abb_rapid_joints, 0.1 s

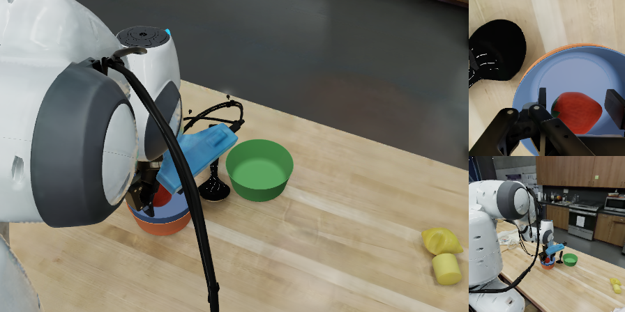R joints -1 3 7 -141 0 144 -58, 475 55 39, 0 0 -100, -90 44 0, 64. Camera -141 -240 876, 65 18 -73, 27 -96 0
MoveAbsJ [-0.6,2.6,7.1,-141.2,0.0,144.4,-57.6], vmax, fine, tool0;
g_MoveTo 63.8;

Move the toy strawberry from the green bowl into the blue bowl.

MoveAbsJ [-0.6,1.7,7.1,-141.4,0.2,143.8,-57.8], vmax, fine, tool0;
g_MoveTo 63.5;
